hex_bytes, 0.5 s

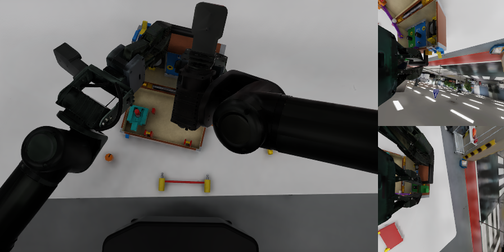R 51 671 274, 15 80 59, 98 -2 -22, 27. L -31 650 320, 56 34 75, 9 -93 36, 17. Camera 843, 2 98 17, 100 -2 0

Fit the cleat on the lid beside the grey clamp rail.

7F87C38118147FF7EAFFF7FC8067FE800800800FFF
